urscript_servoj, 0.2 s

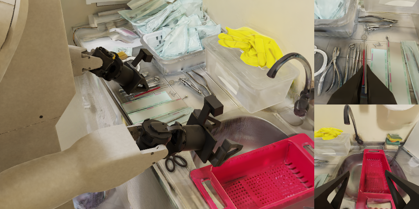R joints 31 -4 -3 127 -3 -27 1, 446 -243 148, 94 2 -35, 2 -100 1, 89. L joints -24 16 -21 -120 34 40 -42, 398 143 29, 68 6 -73, 9 -100 0, 8. Camera 21 -757 813, 32 68 -66, 91 -42 0
servoj([0.5385, -0.0633, -0.0488, 2.2123, -0.0565, -0.4637, 0.0224]) # right
rq_move(2) # right
servoj([-0.4205, 0.2854, -0.3728, -2.0898, 0.5997, 0.6971, -0.7359]) # left
rq_move(232) # left

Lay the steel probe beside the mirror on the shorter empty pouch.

servoj([-0.4201, 0.2832, -0.3761, -2.0870, 0.5992, 0.6949, -0.7342]) # left
rq_move(229) # left
